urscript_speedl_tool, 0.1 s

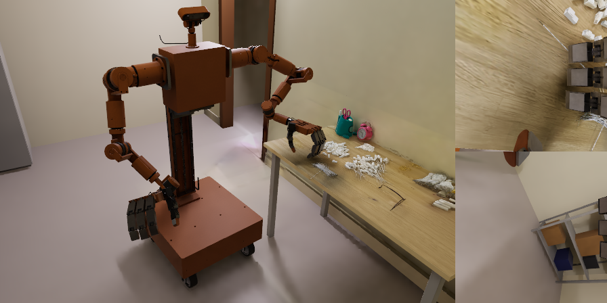R -257 970 1148, 46 80 -39, 70 -6 71, 114, tips -129 -30 147, -226 -162 111, -205 -196 107, -176 -221 95. L 410 949 1774, -31 94 -11, 94 32 8, 69, tips -134 55 132, -162 132 128, -139 161 123, -112 185 114. Base. Camera 987, 0 47 88, 100 0 0

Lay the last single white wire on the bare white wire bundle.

speedl(in_tool([0.000, 0.000, 0.000, 0.00, 0.00, 0.00]), a=5) # right
rq_move(0) # right
set_thumb([0.000, 0.000, 0.000]) # right
set_index([0.000, 0.000, 0.000]) # right
set_middle([0.000, 0.000, 0.000]) # right
set_ring([0.000, 0.000, 0.000]) # right
speedl(in_tool([0.044, -0.041, 0.008, 0.06, 0.06, -0.01]), a=5) # left
rq_move(112) # left
set_thumb([0.000, 0.000, 0.000]) # left
set_index([0.000, 0.000, 0.000]) # left
set_middle([0.000, 0.000, 0.000]) # left
set_ring([-0.010, 0.008, -0.011]) # left
set_base([0.000, 0.000, 0.00])
